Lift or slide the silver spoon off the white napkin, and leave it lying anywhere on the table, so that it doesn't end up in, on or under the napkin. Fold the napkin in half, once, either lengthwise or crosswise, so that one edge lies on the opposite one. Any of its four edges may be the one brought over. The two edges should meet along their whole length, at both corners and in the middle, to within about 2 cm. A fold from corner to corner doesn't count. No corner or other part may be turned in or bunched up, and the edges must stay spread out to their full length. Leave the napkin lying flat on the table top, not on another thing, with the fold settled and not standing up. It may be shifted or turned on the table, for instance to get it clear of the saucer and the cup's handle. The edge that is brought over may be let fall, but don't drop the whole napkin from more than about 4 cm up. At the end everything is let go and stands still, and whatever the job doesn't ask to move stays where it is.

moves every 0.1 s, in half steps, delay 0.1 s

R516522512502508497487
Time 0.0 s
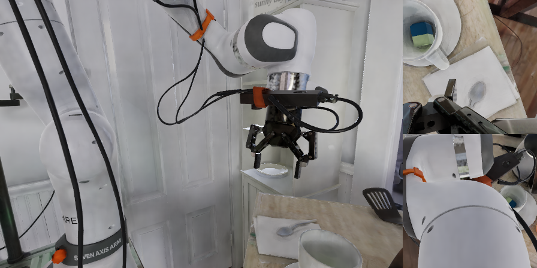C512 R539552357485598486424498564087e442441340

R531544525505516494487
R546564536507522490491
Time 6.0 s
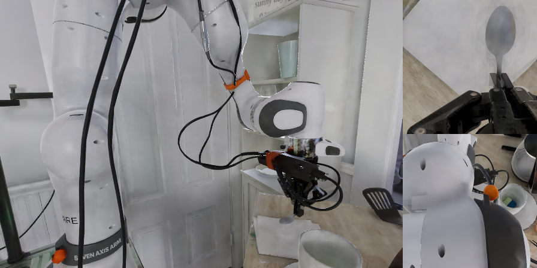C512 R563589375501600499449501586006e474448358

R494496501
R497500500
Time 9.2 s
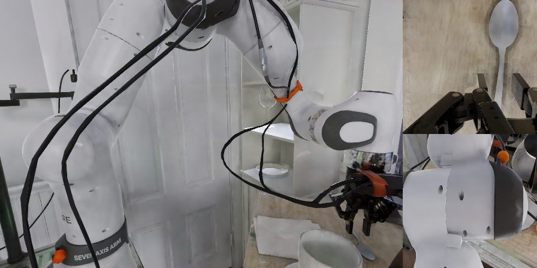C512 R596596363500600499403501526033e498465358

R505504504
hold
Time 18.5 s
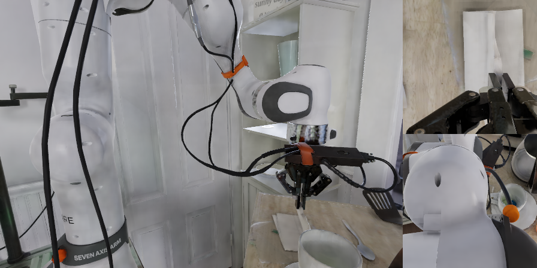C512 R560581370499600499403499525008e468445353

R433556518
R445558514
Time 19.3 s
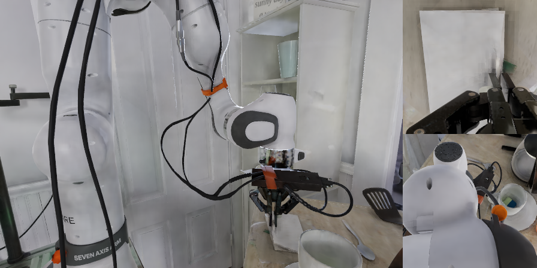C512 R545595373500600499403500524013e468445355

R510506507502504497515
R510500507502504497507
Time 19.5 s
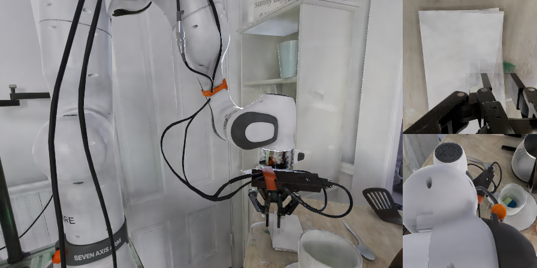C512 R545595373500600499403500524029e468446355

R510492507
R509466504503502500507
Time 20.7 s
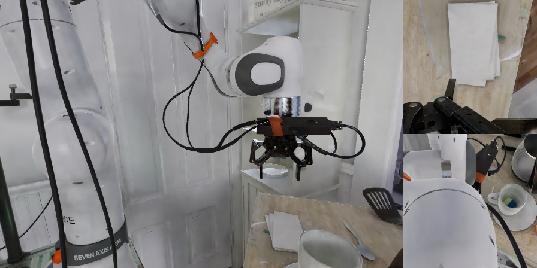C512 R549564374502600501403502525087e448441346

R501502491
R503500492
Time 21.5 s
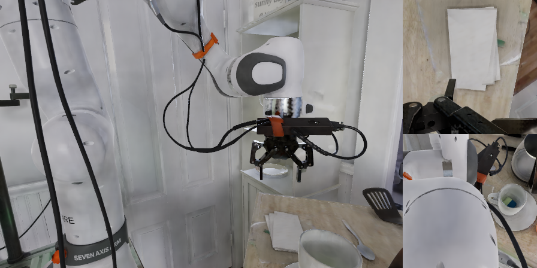C512 R548565373501600500403501526087e448441346

hold
hold
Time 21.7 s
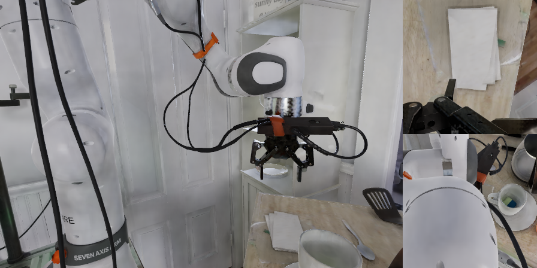C512 R549565373501600500403501526087e448441346

hold
hold
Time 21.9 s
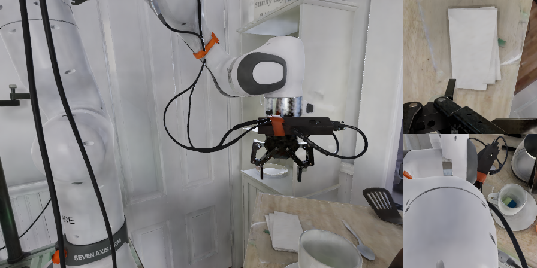C512 R549565373501600500403501526087e448441346

hold
hold
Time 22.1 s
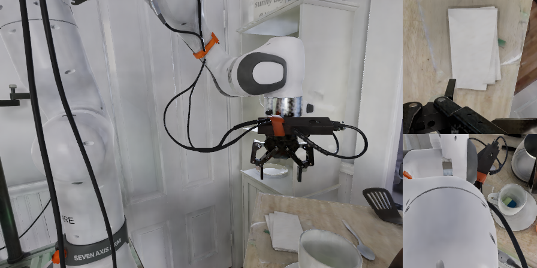C512 R549565373501600500403501526087e448441346

hold
hold
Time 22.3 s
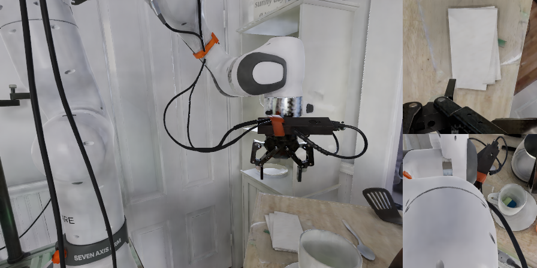C512 R549565373501600500403501526087e448441346

hold
hold
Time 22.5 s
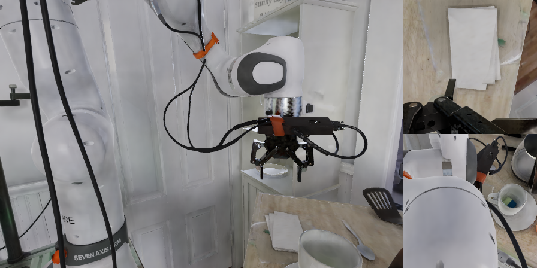C512 R549565373501600500403501526087e448441346

hold
hold
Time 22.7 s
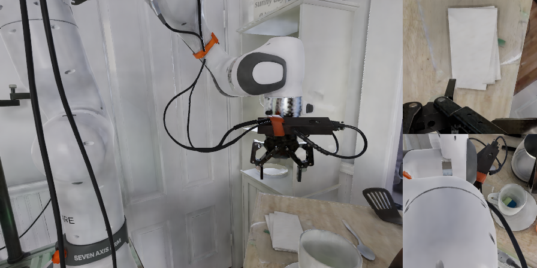C512 R549565373501600500403501526087e448441346

hold
hold
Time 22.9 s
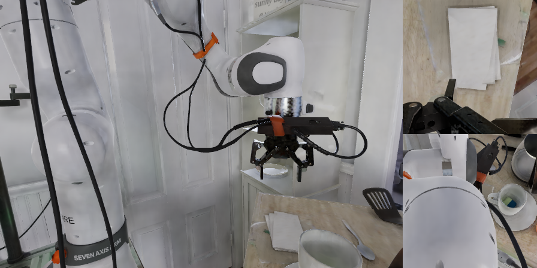C512 R549565373501600500403501526087e448441346

done
